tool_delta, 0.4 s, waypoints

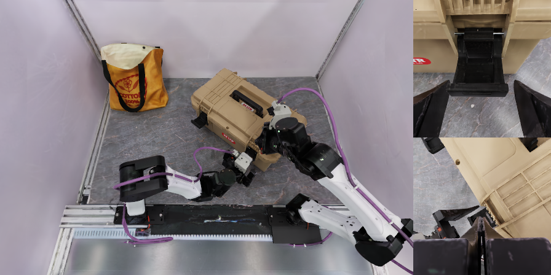R 159 695 375, -37 57 73, 93 25 28, 0. L 130 848 353, 66 21 72, 74 2 -67, 81. Camera 954, -2 87 49, 100 3 0

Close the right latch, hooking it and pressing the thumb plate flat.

L506501529499501500501
